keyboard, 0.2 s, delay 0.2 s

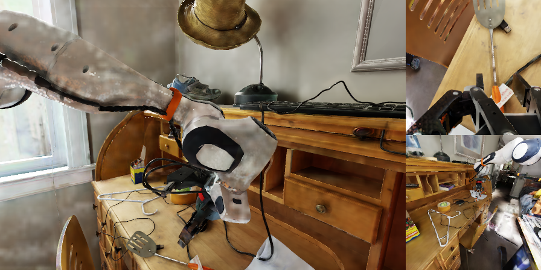R -34 353 452, -46 87 20, 44 2 90, 36. Camera 459, 0 19 98, 100 -2 0

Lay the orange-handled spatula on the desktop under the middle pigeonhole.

> f1 x1
